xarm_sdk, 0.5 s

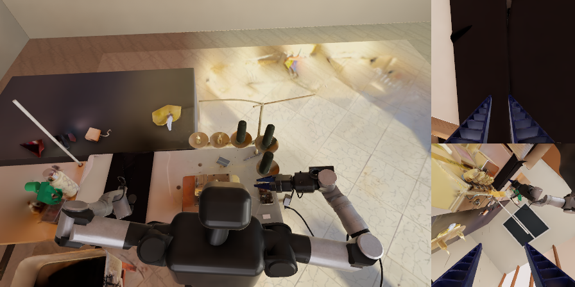R 274 -175 363, 5 92 -38, -70 30 65, 63. L 220 543 66, 22 38 -90, 11 -93 -36, 27. Camera -164 -14 1313, 56 3 -83, 4 -100 -1
right.set_servo_cartesian([274.2, -175.2, 362.7, 120.3, 41.6, -162.1])
right.set_gripper_position(518)
left.set_servo_cartesian([220.2, 542.9, 65.9, -158.0, -14.3, 0.8])
left.set_gripper_position(223)

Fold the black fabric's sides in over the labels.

right.set_servo_cartesian([274.2, -175.2, 362.6, 120.3, 41.6, -162.1])
right.set_gripper_position(522)
left.set_servo_cartesian([220.4, 509.0, 149.2, -159.0, -15.4, 1.8])
left.set_gripper_position(358)
